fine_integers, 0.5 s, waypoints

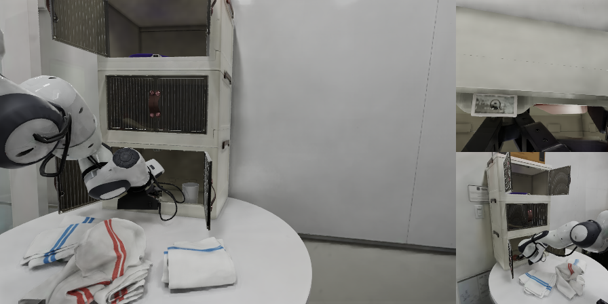R 889 108 40, 77 20 -60, -24 97 1, 64. Camera 47 -354 347, 98 16 -12, 16 -99 3
88862,10808,4046,-2602,22064,1476,6400

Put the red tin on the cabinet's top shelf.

88502,11641,4144,1809,21970,-912,2399
